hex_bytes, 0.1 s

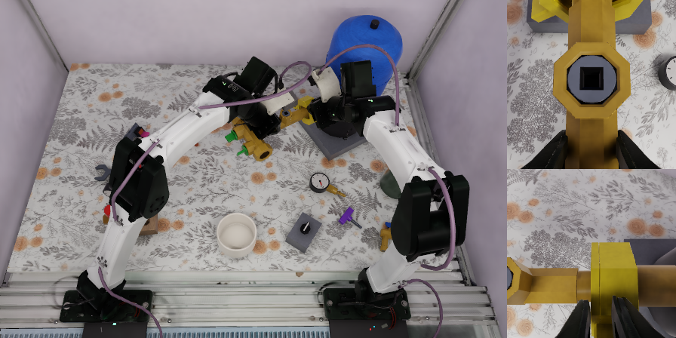R 183 752 607, -36 72 60, 85 -1 53, 15. L 82 792 576, 50 83 27, 51 -3 -86, 28. Camera 956, 3 87 49, 100 -4 0

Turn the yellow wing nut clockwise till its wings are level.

7CE8007F77FB85C7FDD70800800800800800800FFF
